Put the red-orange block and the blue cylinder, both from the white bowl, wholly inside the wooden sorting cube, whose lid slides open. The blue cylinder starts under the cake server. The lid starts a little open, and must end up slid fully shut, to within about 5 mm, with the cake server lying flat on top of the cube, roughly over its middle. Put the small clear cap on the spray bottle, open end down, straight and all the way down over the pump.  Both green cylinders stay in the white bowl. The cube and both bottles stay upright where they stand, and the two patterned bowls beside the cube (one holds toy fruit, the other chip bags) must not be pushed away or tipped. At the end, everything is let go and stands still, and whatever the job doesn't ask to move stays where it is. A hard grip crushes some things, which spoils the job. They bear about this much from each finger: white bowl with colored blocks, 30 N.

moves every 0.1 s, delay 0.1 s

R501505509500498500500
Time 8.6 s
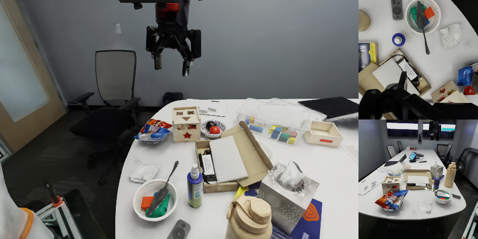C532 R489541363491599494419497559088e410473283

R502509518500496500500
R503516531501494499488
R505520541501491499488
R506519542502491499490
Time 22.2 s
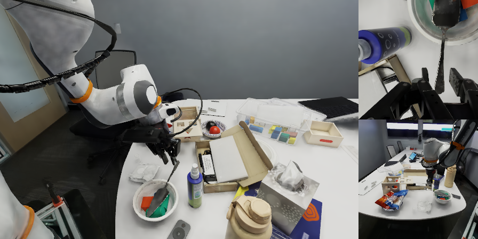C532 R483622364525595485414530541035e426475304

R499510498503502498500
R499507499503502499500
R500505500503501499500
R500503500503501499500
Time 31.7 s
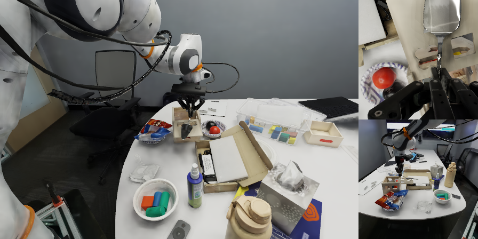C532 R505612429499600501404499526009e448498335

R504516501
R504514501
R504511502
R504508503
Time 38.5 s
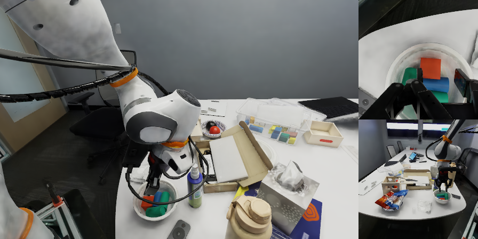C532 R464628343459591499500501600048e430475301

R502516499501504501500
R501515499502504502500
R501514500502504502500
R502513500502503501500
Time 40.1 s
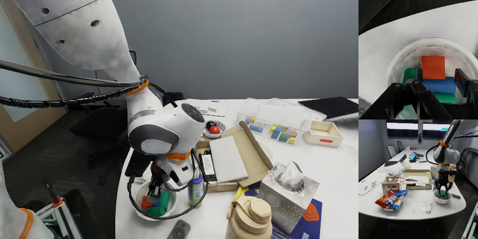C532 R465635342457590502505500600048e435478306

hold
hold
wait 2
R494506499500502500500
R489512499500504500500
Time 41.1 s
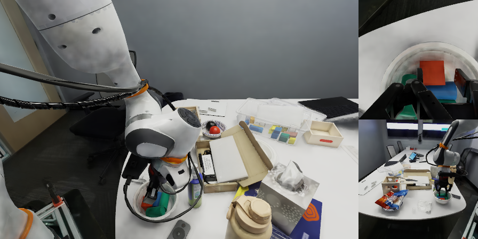C532 R462638343457590504509500600048e436479308

R491514496
R494513497499501499500
R496512497
R496512497
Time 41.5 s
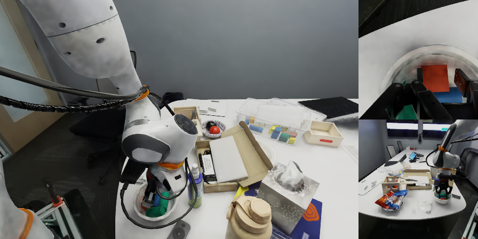C532 R460642343458590505512500599048e438480310

R497512498
R497511498
R498508498
R499505499
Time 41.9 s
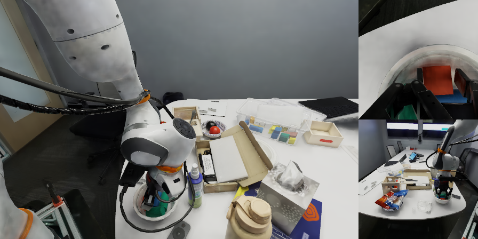C532 R460645342458591505512500599048e440481312

R499503500
R500502501
hold
hold
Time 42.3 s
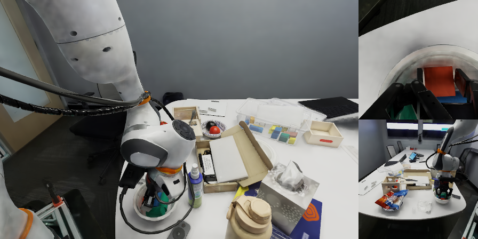C532 R459645342458591505512500599048e441482313

hold
hold
hold
hold
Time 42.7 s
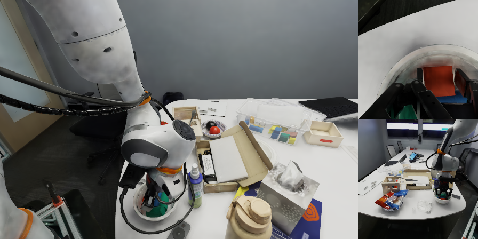C532 R460646342458591505511500599048e441482313

hold
hold
hold
hold
R500499499500500501460
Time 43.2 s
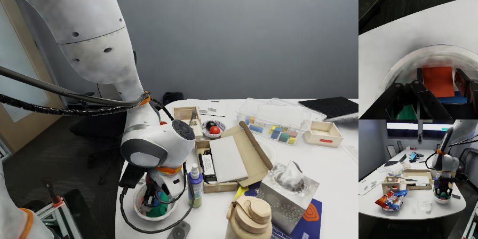C532 R459646343458591504511500599048e441482313

R500499499500500501460
R500499499500500501460
R500500499500500501460
R499500499500500501460
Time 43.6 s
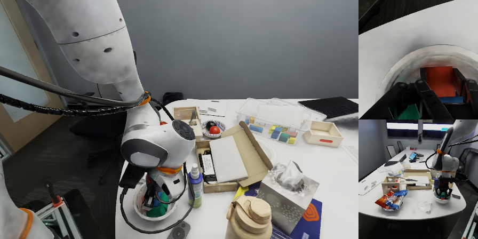C532 R460646343458591505511500599040e441482313

R499500499500500501460
R499500500
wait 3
R499494500
R499488500
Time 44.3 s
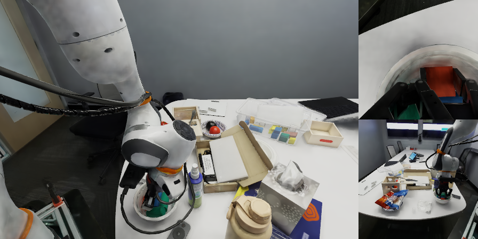C532 R460646342458591505511500599040e441482313

R499480500
R499473500
R500459502500497499490
R500447503500495498490
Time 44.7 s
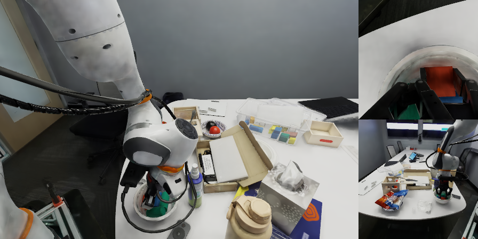C532 R460643342456590504510500599040e439481311

R500444506500488498490
R500444509500482498490
R501451510500479497490
R503457510499478497490
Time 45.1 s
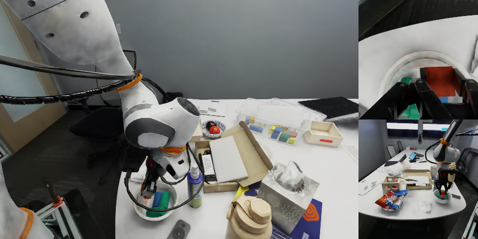C532 R461630345456590499496499600040e431476303

R502471506498485497490
R501483503498491498490
R500491499498496498490
R500495497498498498490
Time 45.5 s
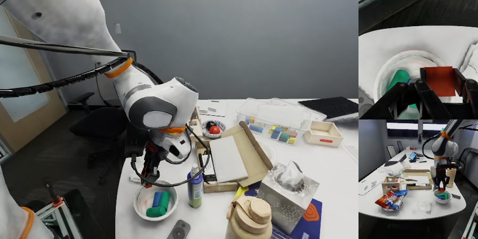C532 R461622348457590493481498598040e427475300

R500495497
R500495497
R500495498
R500495499
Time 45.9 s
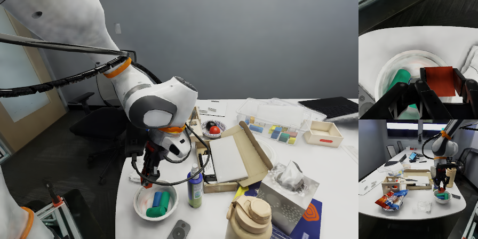C532 R461622347458590492479499598040e427475299

R500497499
R500498498
R500500497
R500501497
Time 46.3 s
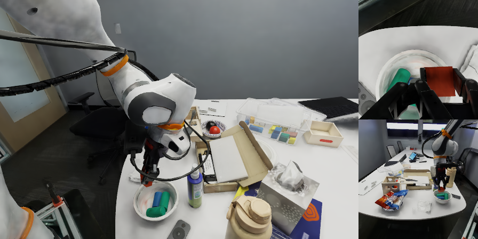C532 R461620347459591491480500598040e426474299

R499502498
hold
hold
hold
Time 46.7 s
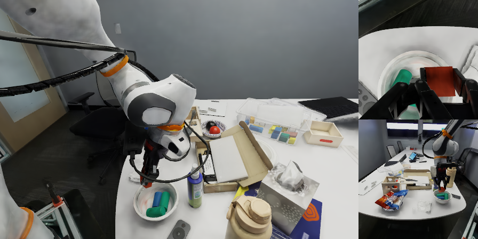C532 R461621347459591491480501598040e425474298

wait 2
R502487504501494499490
R504475507501488498490
R506466515502480497490
R508461523503476496490
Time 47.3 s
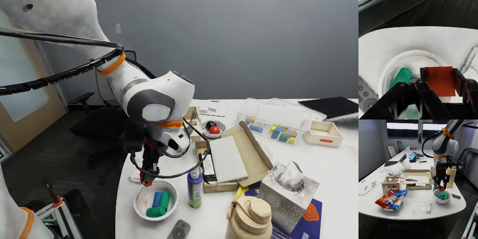C532 R462618347461591488474501597040e424474297

R510465531503473496490
R511470535503472497490
R512478539503471498490
R513483541503471498490
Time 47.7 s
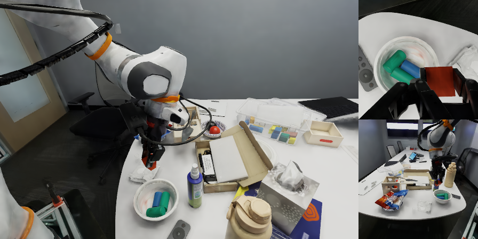C532 R465608355470594483451501587040e420473295

R515488544502471499490
R516492547502471499490
R517496549502471500490
R517499551502471500490
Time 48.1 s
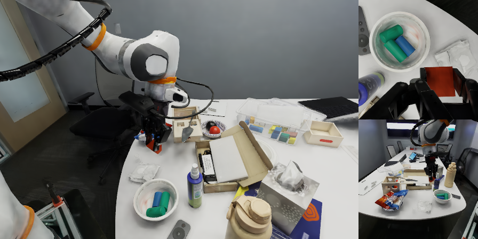C532 R469602366480596480430501571040e421474298

R517501552502471500490
R518502553502471500490
R513504540501479501490
R514505542501479501490
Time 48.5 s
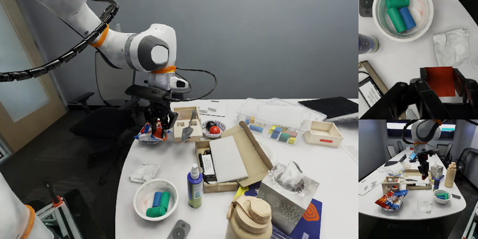C532 R474600379489597479414501550040e425475305

R515506544501477501490
R512505537501481501490
R513506542502479501490
R514507545502477501490
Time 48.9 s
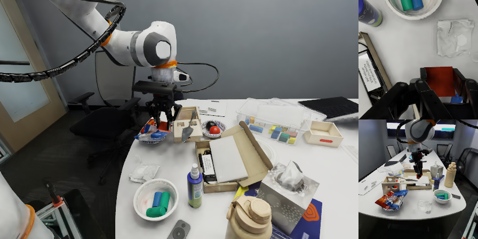C532 R477599388494598479406501534040e428477311

R512507539502481501490
R513509544503480501490
R515510548503477501490
R513510542503481501490
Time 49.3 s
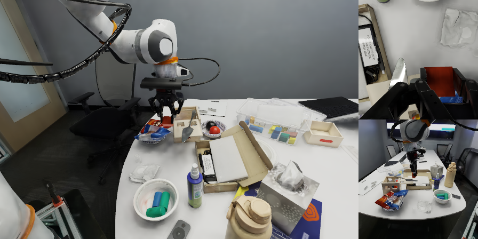C532 R481599397498598481401501516040e431480316

R514511546503479501490
R516511550504477501490
R513511543503481501490
R514512547504479502490
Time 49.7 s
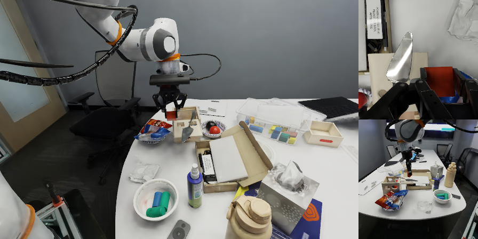C532 R484598407501599483400500498040e434483321

R515512551504477502490
R513512544504481501490
R514513548504479501490
R516514551504477502490
